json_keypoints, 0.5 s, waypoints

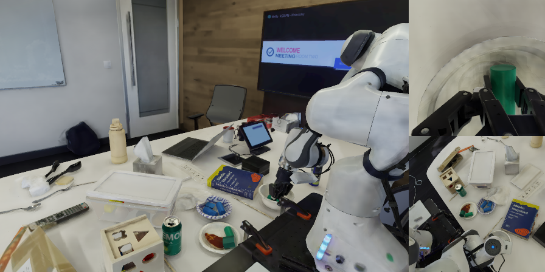R 332 -297 24, 7 19 -98, 20 96 20, 29. Camera -111 556 653, 69 -63 -34, -67 -75 3
{"arm": {"points": [323.1, -318.9, 141.3, 326.8, -320.3, 18.9, 336.5, -273.0, 28.6]}}

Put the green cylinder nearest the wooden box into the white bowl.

{"arm": {"points": [322.5, -314.2, 143.4, 323.2, -324.4, 19.6, 336.0, -262.5, 31.3]}}
